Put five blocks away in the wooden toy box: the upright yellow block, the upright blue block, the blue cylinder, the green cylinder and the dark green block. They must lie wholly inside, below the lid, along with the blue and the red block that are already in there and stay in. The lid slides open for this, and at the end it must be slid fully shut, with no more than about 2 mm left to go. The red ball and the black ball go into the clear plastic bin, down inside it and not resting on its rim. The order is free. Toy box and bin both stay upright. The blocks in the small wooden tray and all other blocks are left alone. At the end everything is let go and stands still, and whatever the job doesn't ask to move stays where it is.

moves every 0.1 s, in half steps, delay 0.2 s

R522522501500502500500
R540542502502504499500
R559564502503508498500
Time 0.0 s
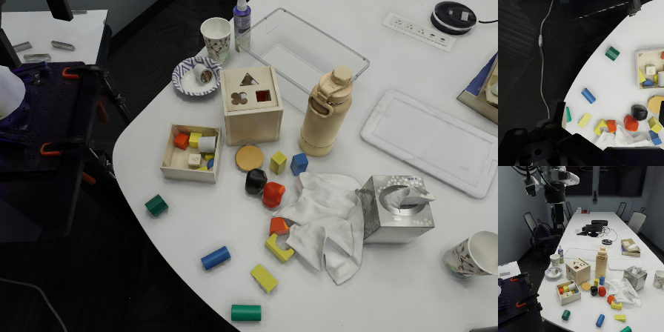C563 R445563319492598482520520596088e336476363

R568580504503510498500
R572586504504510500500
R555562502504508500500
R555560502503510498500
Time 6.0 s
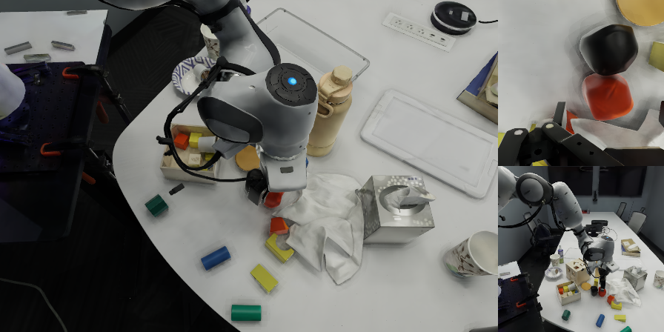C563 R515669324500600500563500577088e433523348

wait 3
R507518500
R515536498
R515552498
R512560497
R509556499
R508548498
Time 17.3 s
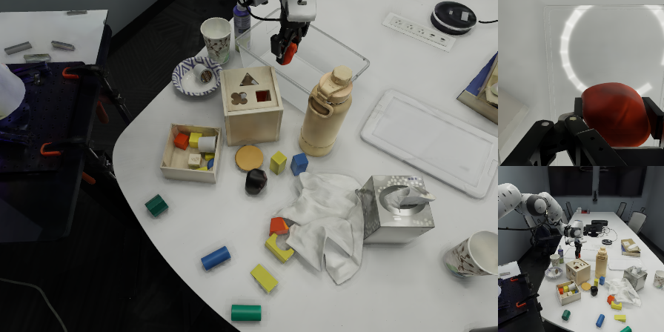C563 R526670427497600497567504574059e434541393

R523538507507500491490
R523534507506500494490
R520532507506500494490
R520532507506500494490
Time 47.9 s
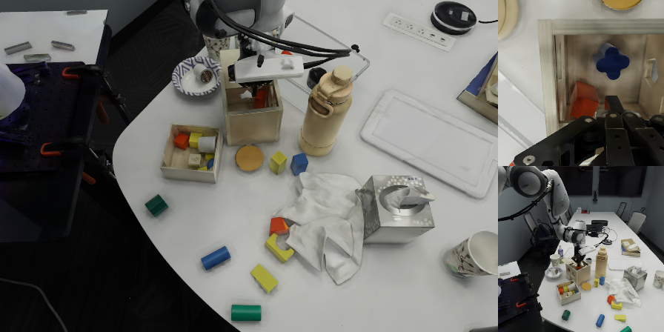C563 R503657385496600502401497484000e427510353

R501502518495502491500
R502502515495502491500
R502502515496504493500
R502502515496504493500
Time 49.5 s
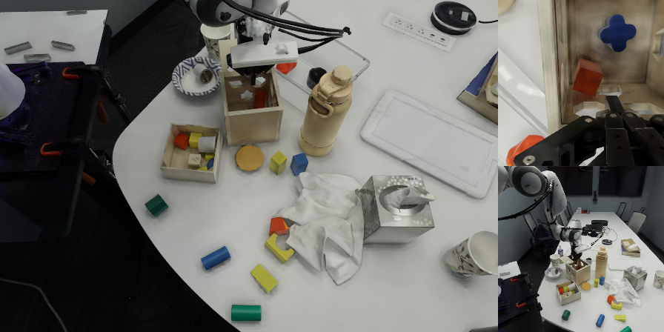C563 R502658394499600501401499486000e428511358

R498494497
R499494498
R499494498
R499496498
hold
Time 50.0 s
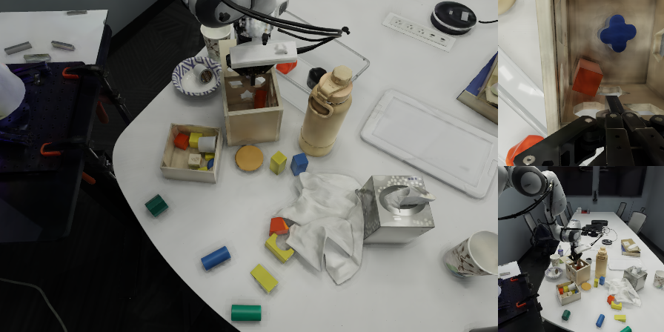C563 R502658394500600501401500485000e428510358

hold
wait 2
R493470488
R485440479
R488408452503510501514
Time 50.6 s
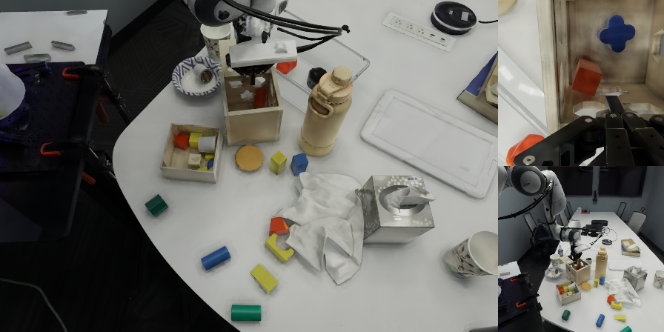C563 R502657394500600500401500485000e427509358

R488386428506520503500
R480406412510524506509
R471432403510524506500
R463462406511522507500
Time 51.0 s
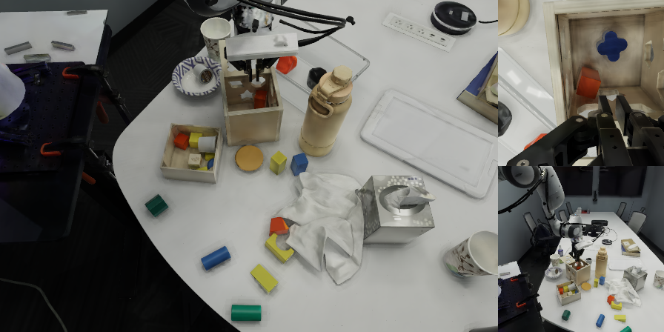C563 R503646387503600501400503492014e422503355

R465482441511514507500
R469496448513516506509
R474502448514518504509
R474504436516522500507
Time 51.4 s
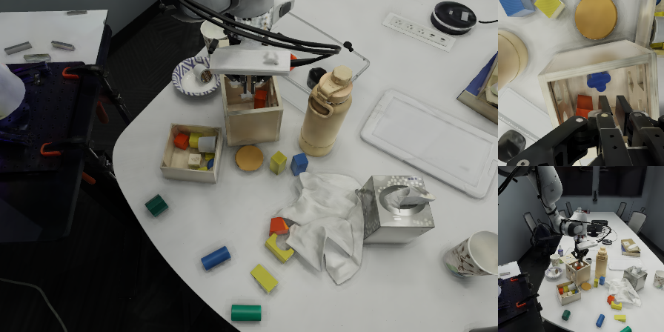C563 R500640371501600503400501505014e415496349

R482502450513516499500
R484506445515518498509
R483508443514520496509
R483512436516524495507
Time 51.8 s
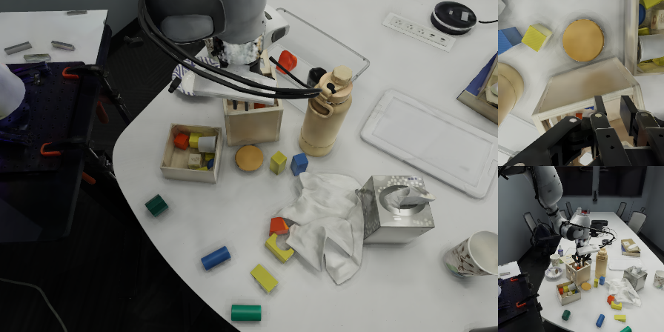C563 R496642361501600506401500517023e413495344

R487508450514518496500
R487512447514520496509
R488516444515522494509
R487522435517526493507
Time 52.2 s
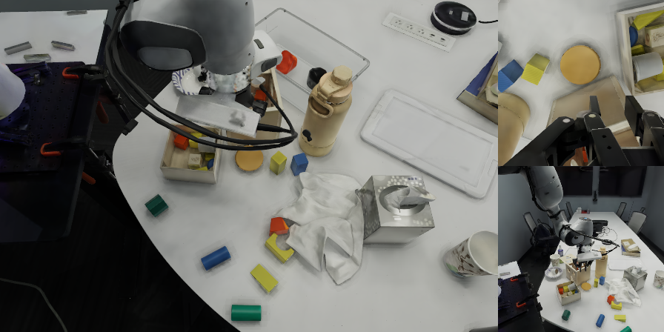C563 R492644350502600510404500529032e410495339

R491520454515518494500
R493526448515520494508
R495530447517522493508
R494534439517526490506
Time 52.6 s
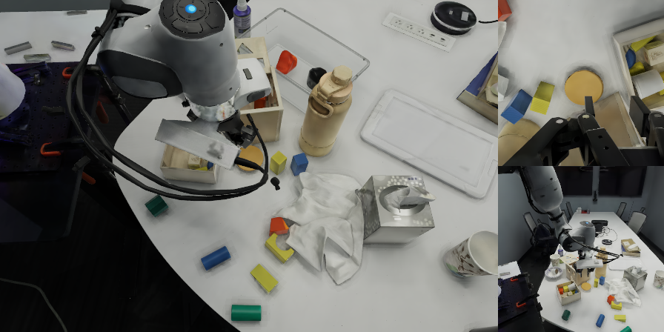C563 R489646339506599512409500541041e408496334

R493540430517528490509
R493544425517530490509
R494544427516530488506
R503534454514520489500
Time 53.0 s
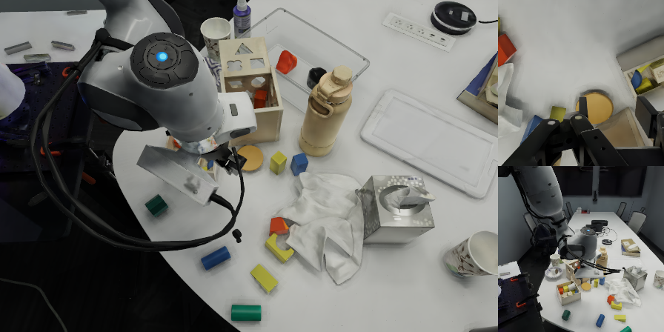C563 R485650328510598515416500554054e406498327

R506534455514520489500
R507534449514522489500
R506538436513526487500
R511532447512520488500
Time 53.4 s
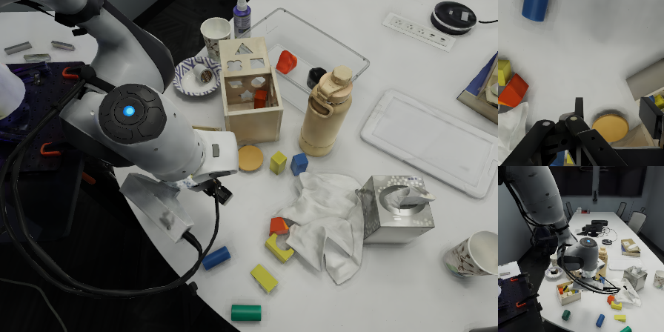C563 R482654317515597517424500565058e404502319

R510538443512520488500
R511540440511520487500
R510544431512522486500
R514538445511518487500
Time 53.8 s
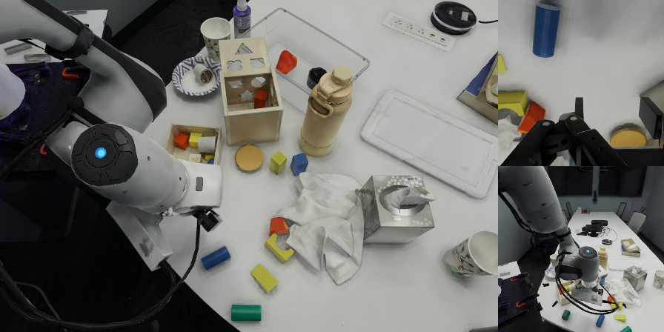C563 R478659307519597518433500574058e401505313

R514542441511518487500
R517542441511516487500
R517540441509516488500
R517538446508514486500
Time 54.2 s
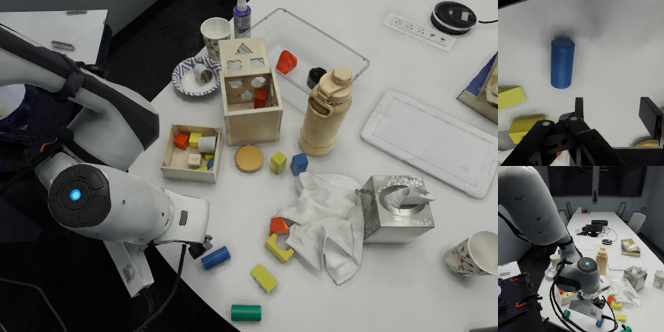C563 R476663298524596517441500581058e398510306

R521530460506510487500
R522530471507508489500
R525528476507506489500
R526526478506506490500
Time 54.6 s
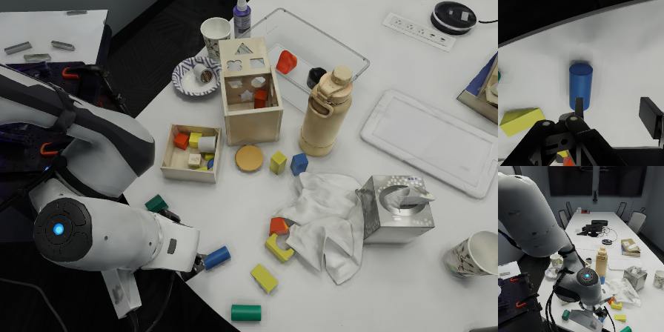C563 R474668290527595517447500585058e396515301

R526524480506504490500
R524524481506504490500
R521522481506504490500
R521522481504504491500
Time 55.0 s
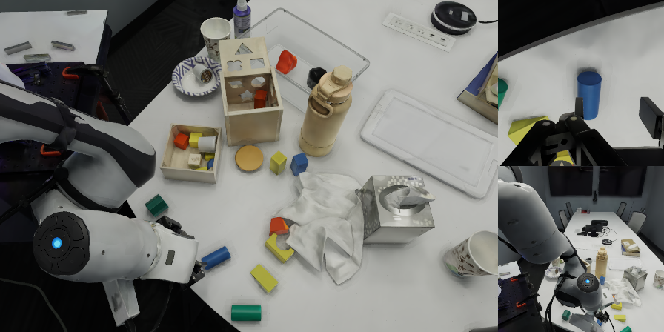C563 R474670287528594517449500586058e395518299

R521522481504504491500
R521518485504502491500
R521516488505502492500
R518512492505500492500
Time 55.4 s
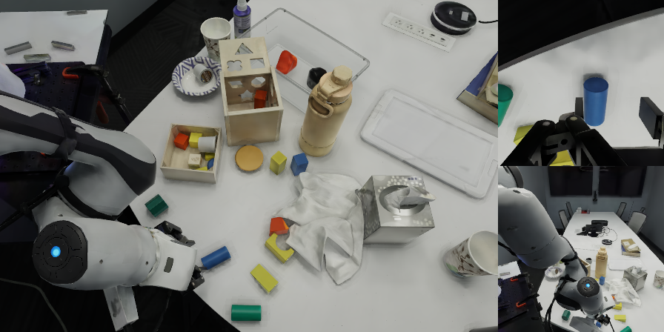C563 R474672285529594517451500587058e395520298

R519510493505500492500
R519510496505500492500
R519510496505500492500
R517508497503500494500
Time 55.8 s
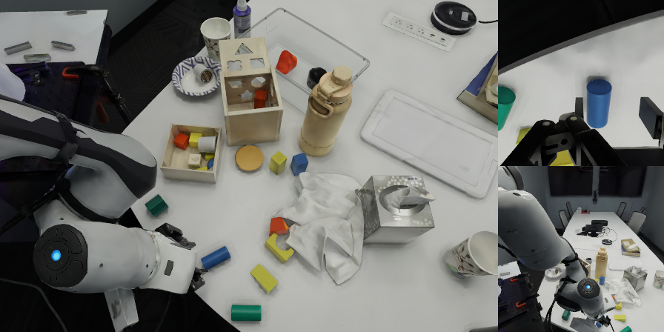C563 R475673285530594517452500588058e395522297

R511506498
R507504500
hold
hold
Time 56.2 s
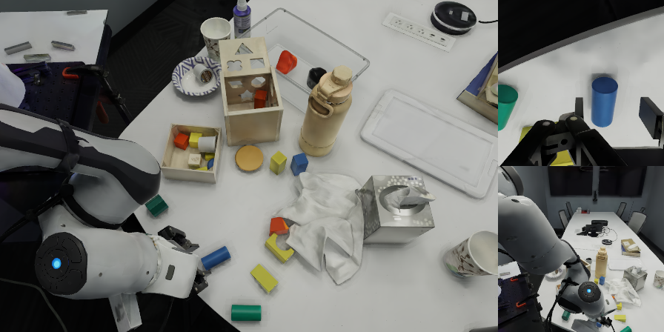C563 R476674284532593518452500588058e394524295

hold
hold
R497498499
R497498499
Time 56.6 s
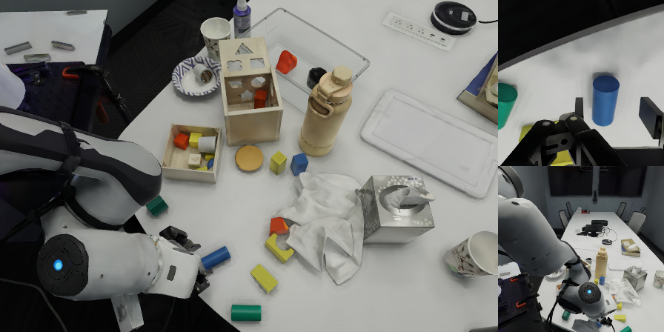C563 R477674284533593518452500588058e394525295

R497498499
R497498499
R496498500
R496498500
R507512500
R518526499500498500500
R522536501
R522544501
R519546500
R515542498
R511536498
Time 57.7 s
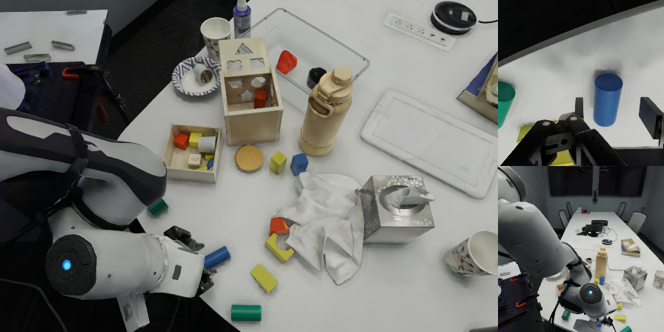C563 R479677285533592519451500587058e395527295

R508530498
R502524499
R497520499
R498516497
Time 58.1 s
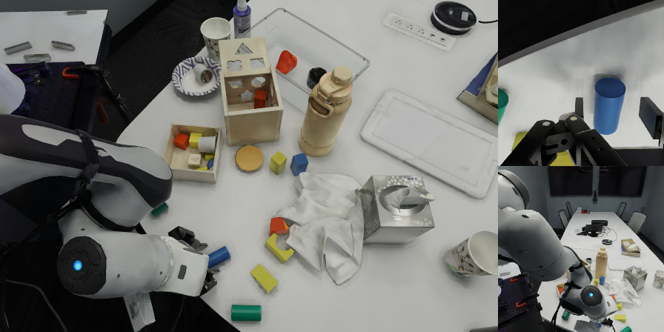C563 R480680286534592519452499587058e397530294

R498514497
R498512497497498502460
R499512498497498502460
R499512498497498502460
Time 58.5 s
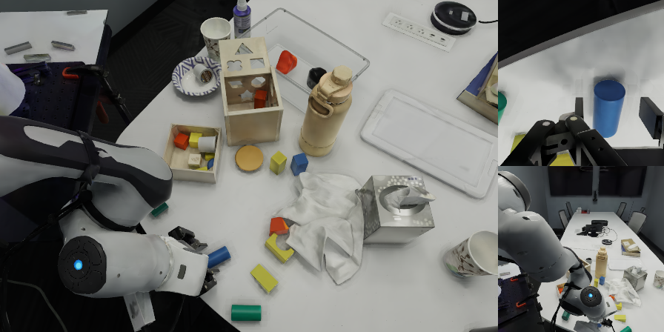C563 R480680286534592519452499588056e397531294

R499512498497498502460
R501510497498498501467
R499510498499498503472
R499510498499498503472
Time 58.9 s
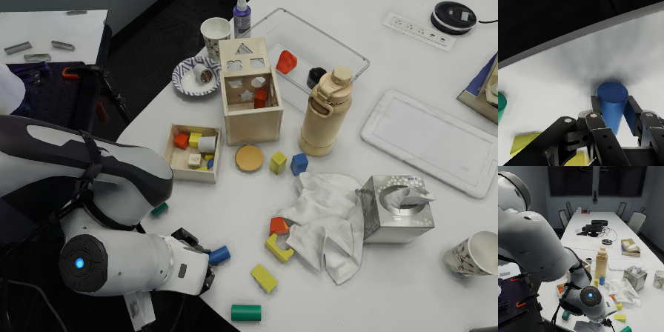C563 R480681286533592519451500587029e397531295

R498510497499500503472
R496510498
R496510498
R496510500
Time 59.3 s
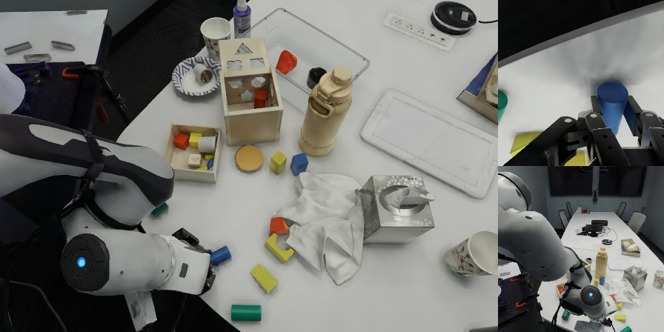C563 R480681286533593518451501587029e398531295

R495510499
R486488504
R476464507501498502490
R481434527500496504490
R486404548498494508490
R502384578496492509490
R515374605495490512490
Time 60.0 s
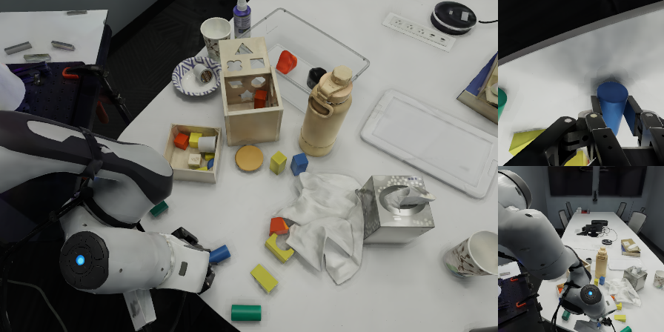C563 R480679286533593518450501586029e398528296

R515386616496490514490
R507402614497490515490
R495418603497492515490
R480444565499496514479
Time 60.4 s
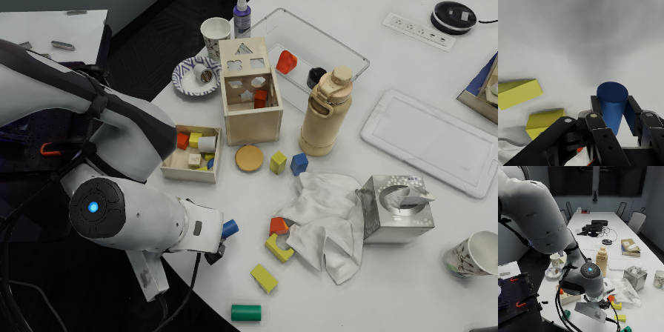C563 R486666299530594517444503583025e402516305

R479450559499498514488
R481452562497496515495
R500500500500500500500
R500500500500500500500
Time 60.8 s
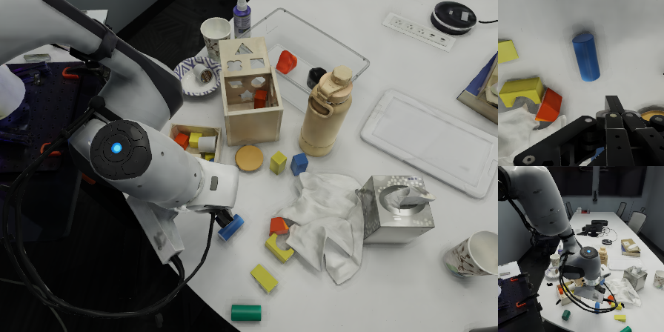C563 R488658311525595516440502580000e406508314

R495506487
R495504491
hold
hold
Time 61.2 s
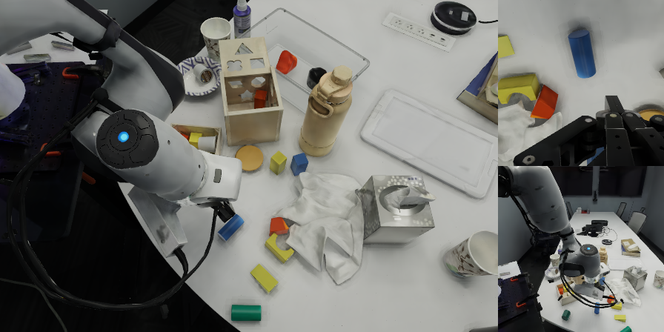C563 R488658312524596515439503579000e407507316

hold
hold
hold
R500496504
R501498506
